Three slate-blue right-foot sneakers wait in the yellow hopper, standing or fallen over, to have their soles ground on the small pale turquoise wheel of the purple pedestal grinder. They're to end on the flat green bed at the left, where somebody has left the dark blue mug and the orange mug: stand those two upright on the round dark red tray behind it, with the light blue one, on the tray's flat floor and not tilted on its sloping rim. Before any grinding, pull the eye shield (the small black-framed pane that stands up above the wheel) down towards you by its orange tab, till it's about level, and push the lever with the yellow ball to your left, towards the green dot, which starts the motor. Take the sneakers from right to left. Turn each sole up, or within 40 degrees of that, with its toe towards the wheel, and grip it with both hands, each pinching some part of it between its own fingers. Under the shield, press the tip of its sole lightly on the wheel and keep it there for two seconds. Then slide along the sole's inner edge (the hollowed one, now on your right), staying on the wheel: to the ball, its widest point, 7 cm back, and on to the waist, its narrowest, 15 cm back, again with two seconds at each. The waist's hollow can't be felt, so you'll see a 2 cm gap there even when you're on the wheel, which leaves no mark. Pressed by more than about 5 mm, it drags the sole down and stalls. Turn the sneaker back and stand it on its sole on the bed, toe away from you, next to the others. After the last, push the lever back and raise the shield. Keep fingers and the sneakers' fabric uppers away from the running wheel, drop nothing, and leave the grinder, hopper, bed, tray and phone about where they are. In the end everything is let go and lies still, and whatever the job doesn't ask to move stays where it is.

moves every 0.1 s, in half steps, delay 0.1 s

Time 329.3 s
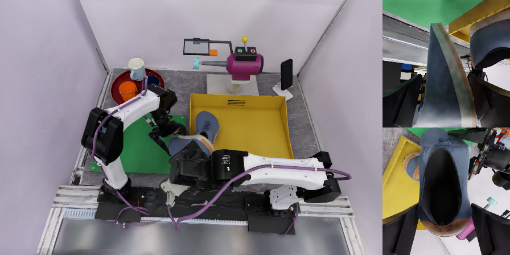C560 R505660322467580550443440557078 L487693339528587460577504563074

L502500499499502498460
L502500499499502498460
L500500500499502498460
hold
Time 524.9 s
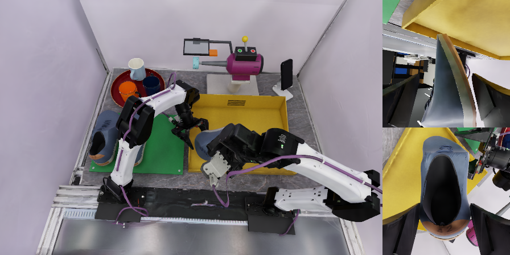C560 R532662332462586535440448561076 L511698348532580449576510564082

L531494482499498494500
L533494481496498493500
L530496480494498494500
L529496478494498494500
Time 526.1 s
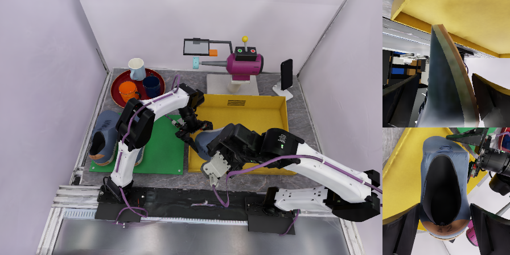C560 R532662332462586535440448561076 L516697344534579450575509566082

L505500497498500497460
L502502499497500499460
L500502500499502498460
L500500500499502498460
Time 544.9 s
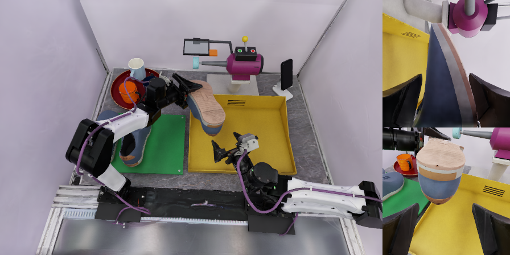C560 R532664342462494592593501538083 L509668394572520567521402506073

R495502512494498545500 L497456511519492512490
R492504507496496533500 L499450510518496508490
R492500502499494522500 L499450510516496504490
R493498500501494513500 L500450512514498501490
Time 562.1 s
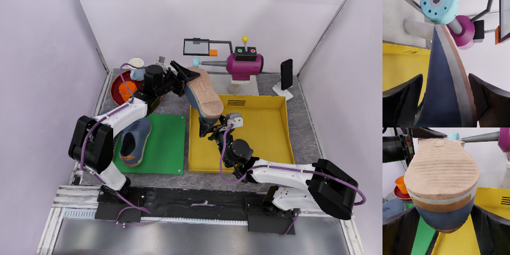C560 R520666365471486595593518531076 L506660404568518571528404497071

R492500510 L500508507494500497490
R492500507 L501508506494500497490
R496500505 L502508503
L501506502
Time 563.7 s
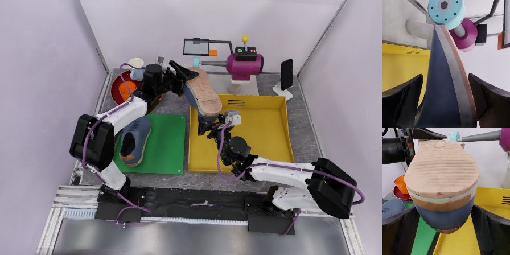C560 R519665367472488595594519530076 L505662406568519571527404500071

L503496498
L503496498
L501498497
R502504499
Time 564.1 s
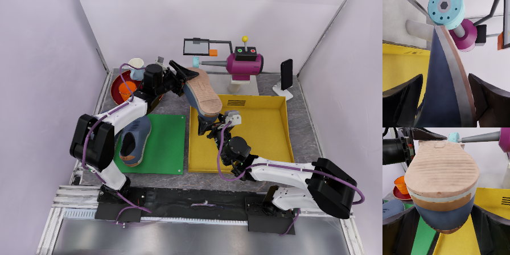C560 R519665367472488595594518530076 L505662406567519571527404501071

R500504500
R500504500
R500504500
R500504500
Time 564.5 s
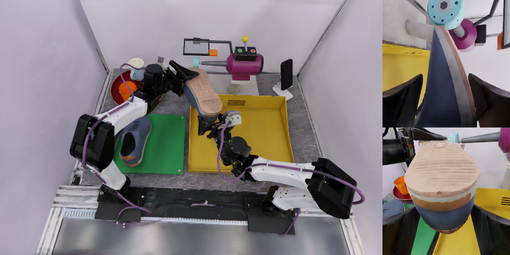C560 R520665367472488595594518530076 L505661406567519571527404501071

R500504500
R500506500
R500506500
R500506500
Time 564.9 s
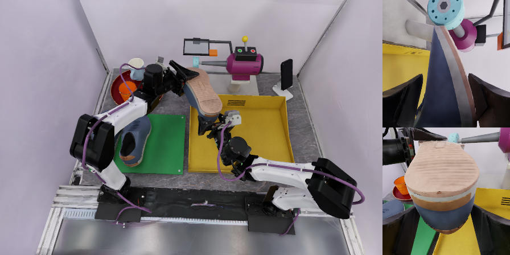C560 R520665366472488595594518530076 L505662406567519571527404501071

R500506500
R500506500
R500506500
R500504500
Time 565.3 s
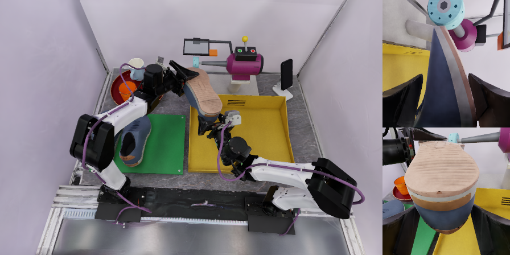C560 R520665366472488595594518530076 L505662406567519571527404501071

R500504500
R500504500
R500504500
R500504500
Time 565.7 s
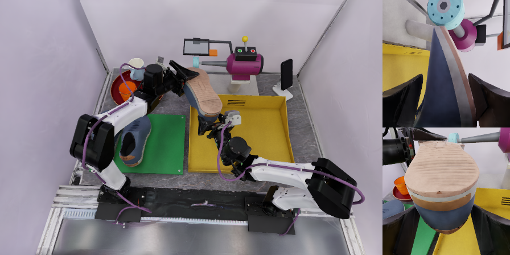C560 R520665366472488595594518530076 L505662406567519571527404500071

R500504500
R500504500
R500504500
hold
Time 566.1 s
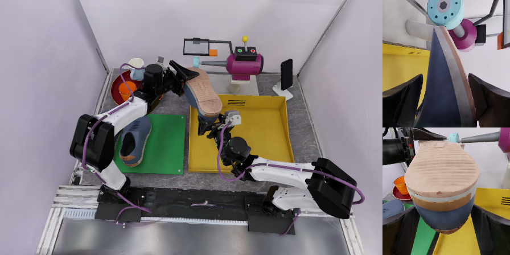C560 R520665366472488595594518530076 L505661406567519571527404500071

hold
hold
hold
hold
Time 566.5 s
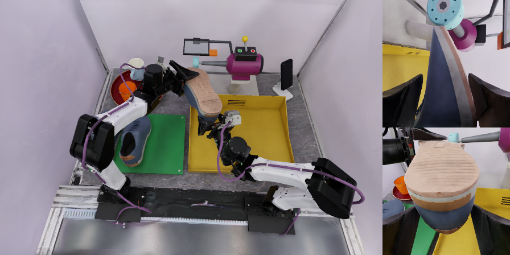C560 R520665366472488595594518530076 L505661406567519571527404500071

hold
hold
hold
hold
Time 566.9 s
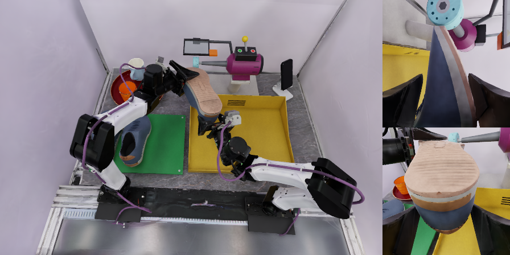C560 R519665366472488595594518530076 L505661406567519571527404500071

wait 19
R493500500 L493500500
R487500501 L487498501
R480500502 L480498502
R477498504 L476496503
R475494505 L474494504
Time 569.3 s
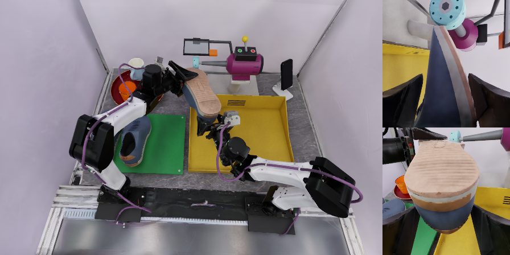C560 R518666366471488595593519531076 L503662406568519571528404500071

R475490508 L475488505
R481488507 L482486506
R483488507 L485486506
R483488507 L487488505
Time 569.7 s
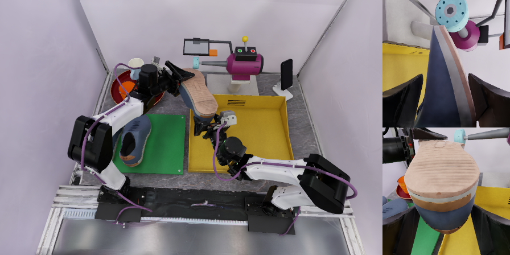C560 R515667367470488595593519532076 L500663406568520571529404500071

R482488508 L483488507
R480488509 L482488508
R486488508 L488486507
R490488506 L493486504
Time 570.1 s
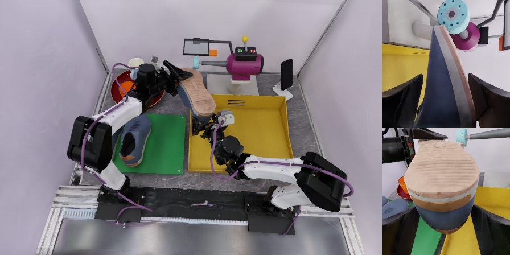C560 R513667367470488595593519532076 L498663407568520571529404500071

R494488506 L496486505
R494488506 L498486504
R494488506 L498486504
R494488506 L498486504
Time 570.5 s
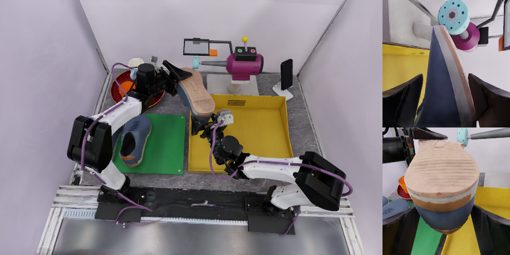C560 R513667367470488595593519532076 L498663407568520571529404500071

R496488505 L498486504
R499490503 L501488502
R502492503 L503492501
R504496502 L505492501
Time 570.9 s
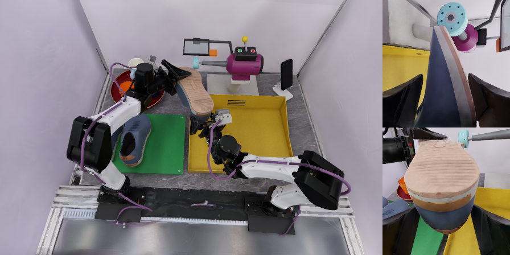C560 R512666368471488595593519531076 L497662407567519571528404500071

R505496504 L505494501
R504498502 L503496501
R504498502 L503496501
L504496500
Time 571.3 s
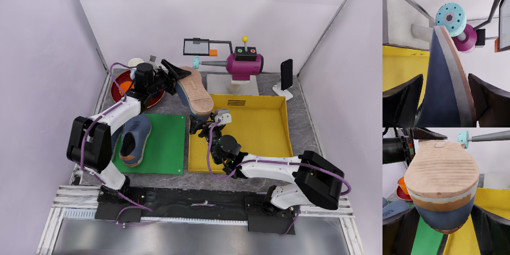C560 R512665368471488595594518530076 L497662407567519571527404500070

L504498500
L503498501
L503498501
L503498501
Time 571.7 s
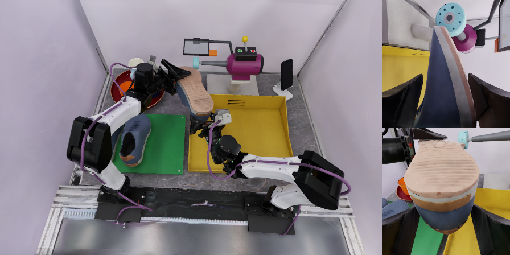C560 R512665368472488595594518530076 L497661407567519571527404500070

L503498501
L503498501
L503498501
L503498501
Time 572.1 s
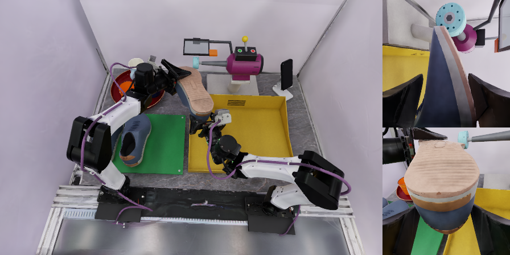C560 R512665368472488595594518530076 L497661407567519571527404500070

L503498501
L503498501
L503498501
L503498501
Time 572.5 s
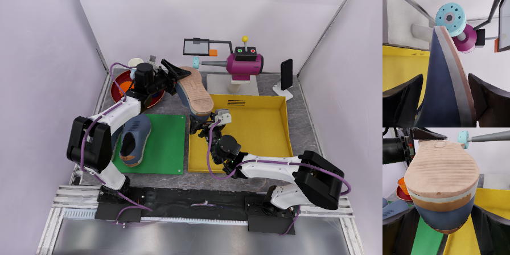C560 R512665368472488595594518530076 L497661407567519571527404500070

L503498501
L503498501
R501500502 L504498502
R499500503 L502498503
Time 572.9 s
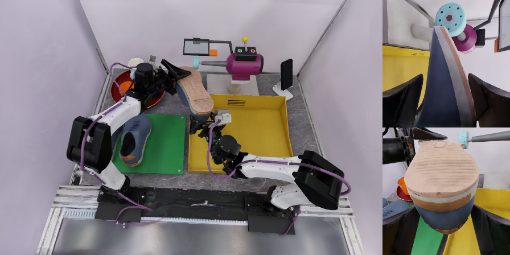C560 R512665368472488595594518530076 L497661407567519571527404500070

L502498503
hold
hold
hold
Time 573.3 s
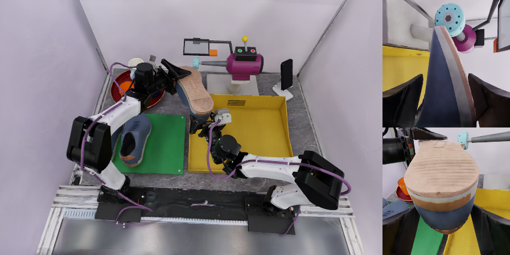C560 R512665368472488595594518530076 L497661407567519572527404500070

hold
hold
hold
hold
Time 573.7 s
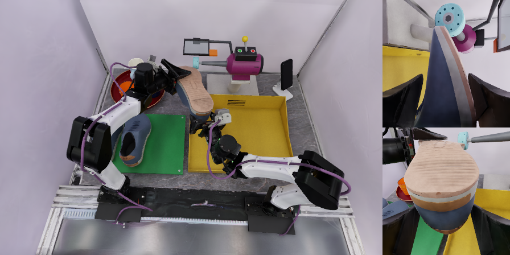C560 R512665368472488595594518530076 L497661407567519572527404500070

hold
hold
hold
hold
